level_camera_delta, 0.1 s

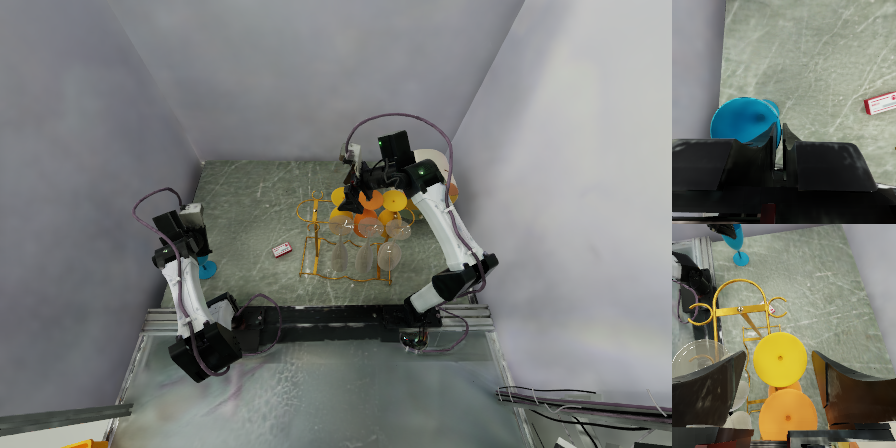R 46 601 468, -84 51 18, 18 -5 98, 87. L -402 796 389, -16 76 64, 98 4 19, 6. Camera 961, 3 85 52, 100 -4 0

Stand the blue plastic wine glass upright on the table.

R494519504494501497500 L497508505501500500494
